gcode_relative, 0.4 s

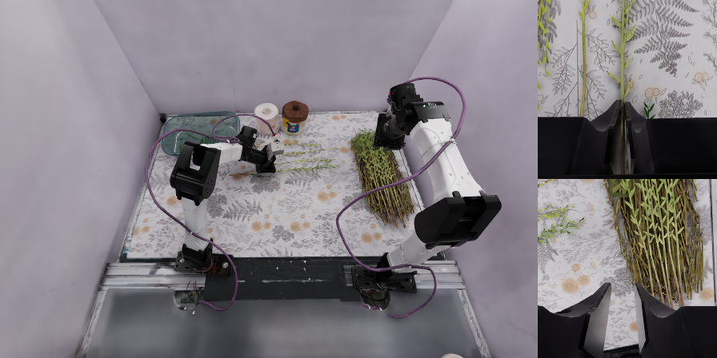R 381 -268 229, 51 -8 -86, -14 -99 1, 25. L 396 90 26, 15 -79 -60, -98 -21 4, 5. Camera -145 41 850, 51 7 -86, 9 -100 -3

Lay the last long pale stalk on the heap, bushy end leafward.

T1 G91 G1 X-19.0 Y60.0 Z-11.3 A0.6 B2.4 C-2.1 S25.8
T2 G91 G1 X-44.4 Y-33.7 Z93.4 A0.0 B-1.3 C24.7 S0.0
